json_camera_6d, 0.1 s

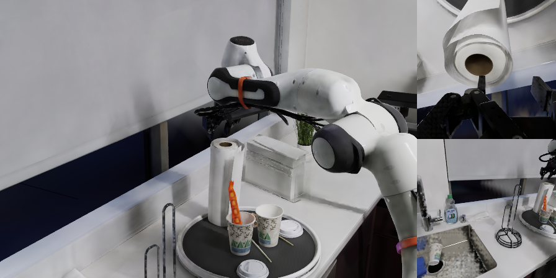R 31 -16 1625, -18 74 65, -84 24 -49, 54. Camera 886, 0 -94 -34
{"arm": {"position": [0.031, -0.016, 1.625], "rotation": [0.516, 0.635, -0.575, -0.838, 0.238, -0.491], "gripper": 0.054}}

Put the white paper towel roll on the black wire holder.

{"arm": {"position": [0.026, -0.025, 1.634], "rotation": [0.506, 0.639, -0.579, -0.843, 0.223, -0.490], "gripper": 0.054}}
